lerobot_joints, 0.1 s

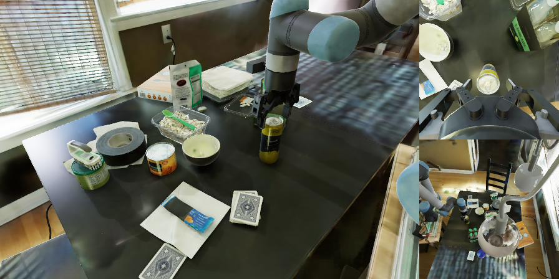R joints -208 -84 133 -138 -90 -6, 419 -70 141, 0 0 -100, -37 -93 0, 85. Camera 198 498 525, 50 -62 -60, -80 -60 -4
{"j1.pos": -207.9, "j2.pos": -84.5, "j3.pos": 132.5, "j4.pos": -138.0, "j5.pos": -89.8, "j6.pos": -5.9, "grip.pos": 99}

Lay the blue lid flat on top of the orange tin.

{"j1.pos": -208.2, "j2.pos": -87.7, "j3.pos": 130.3, "j4.pos": -132.5, "j5.pos": -89.8, "j6.pos": -5.5, "grip.pos": 100}
